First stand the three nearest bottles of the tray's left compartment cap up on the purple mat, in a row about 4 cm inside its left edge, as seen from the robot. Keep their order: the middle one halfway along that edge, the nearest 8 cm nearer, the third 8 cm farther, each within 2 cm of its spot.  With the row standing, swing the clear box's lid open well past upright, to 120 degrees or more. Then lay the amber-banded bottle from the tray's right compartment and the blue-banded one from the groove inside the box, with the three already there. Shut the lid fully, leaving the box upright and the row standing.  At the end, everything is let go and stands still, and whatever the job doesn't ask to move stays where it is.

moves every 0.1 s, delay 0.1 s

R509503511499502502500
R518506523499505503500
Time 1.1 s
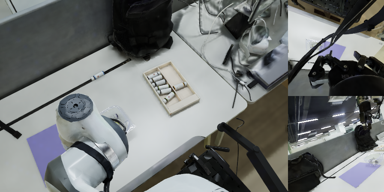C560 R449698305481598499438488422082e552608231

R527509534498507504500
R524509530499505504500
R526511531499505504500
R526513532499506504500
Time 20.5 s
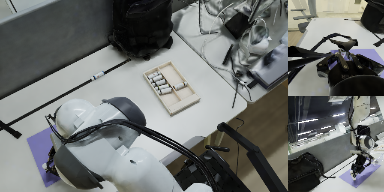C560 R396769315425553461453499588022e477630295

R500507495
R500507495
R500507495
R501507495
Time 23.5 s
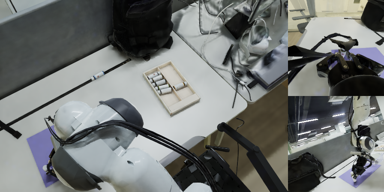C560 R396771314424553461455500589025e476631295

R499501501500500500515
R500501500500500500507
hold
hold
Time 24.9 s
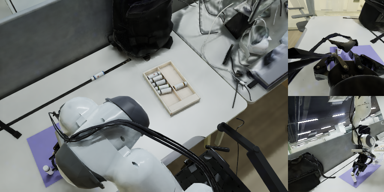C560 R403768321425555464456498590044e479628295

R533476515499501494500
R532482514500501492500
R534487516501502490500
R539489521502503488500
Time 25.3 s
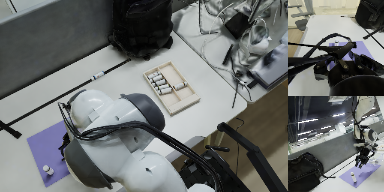C560 R413761329427559466458499591044e486621293

R532489518501503490500
R533489520501503490500
R535490522502503489500
R540491526503503488500
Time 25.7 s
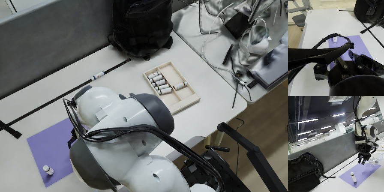C560 R422759335431566470460500592044e490618292

R532491521502503490500
R533491522502503489500
R535492523503503488500
R539492527504503487500
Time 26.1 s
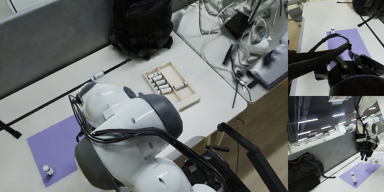C560 R432758343437573475463500593044e493616290

R531492521503503489495
R532493522503503489494
R534494524503504488500
R539494527504504486500
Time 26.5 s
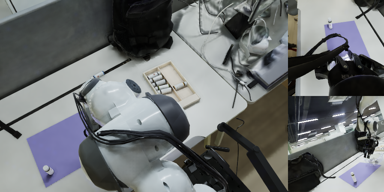C560 R441757350444580480466500594038e496614290

R532494522503503488500
R531494524504503488500
R533495526505503487500
R537495529506504485500
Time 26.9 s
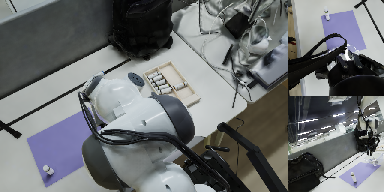C560 R452757357453587484468500595038e497613289

R529495524505503488500
R528495525505503488500
R530495527506503487500
R534496532506504485500
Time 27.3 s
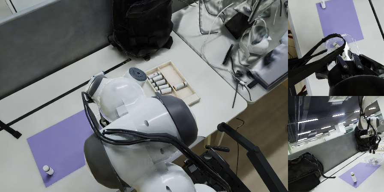C560 R462757364463592490471499596038e498613289

R526496527505503487500
R527497529506503487500
R530499532507503485500
R534500536508504483500
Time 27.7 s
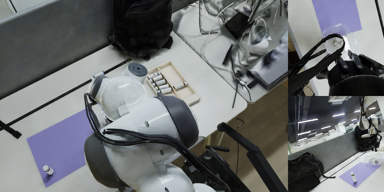C560 R471756371474596496474497597038e499613289

R526502530506503486500
R527504531506503486494
R530505534507503484494
R535505539508503482500
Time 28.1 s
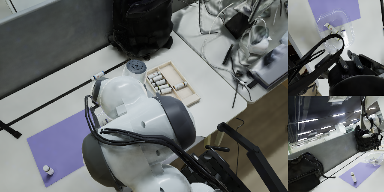C560 R481755378486599503477494597034e497613289

R537505541509503480500
R538505542510503480500
R536506542510503480500
R536506542510503480500
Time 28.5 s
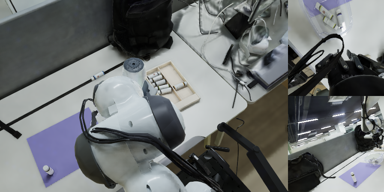C560 R492757387502599510479490597031e492617291

R536506543510503479500
R533506541510503480500
R534506542510503479500
R535507543511503479500
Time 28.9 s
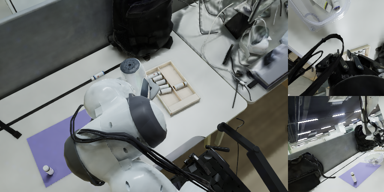C560 R503758395519597518481486597031e484623294

R532506541511502480500
R532508542510501480500
R532509542510501481500
R530510542509501482500
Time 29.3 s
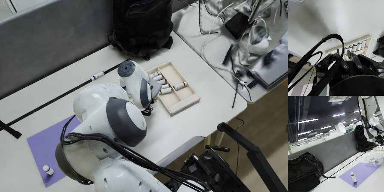C560 R514761403535591524483481597031e475633297

R521507534507500486500
R516509531505499490500
R511510527504498493500
R510511526503498496500
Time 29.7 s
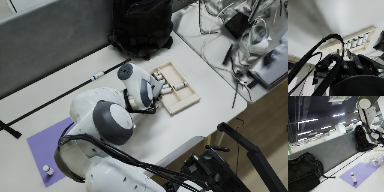C560 R522764410545585528482478596031e469643300

R509511524502498497500
R506511522502498498500
R503511520501498499500
R500510518501497499500
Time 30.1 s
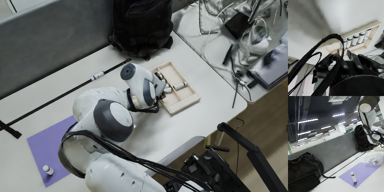C560 R526766413547583529482477596031e470647303

R499510517501497499500
R499510516501497499500
R499510516501497499500
R498509514500497499500
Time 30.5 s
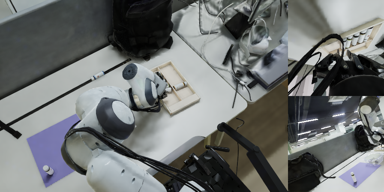C560 R528767415548583529483476596031e470649306

R496507513500497499500
R495506512500497499500
R493505511500497499500
R493505510500497500500
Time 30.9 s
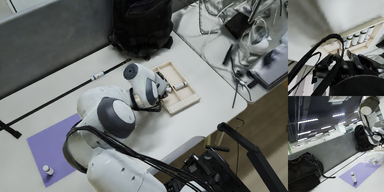C560 R529768416548583529482476596031e471650307

R494505509
R495504508
R498503506
R499501504
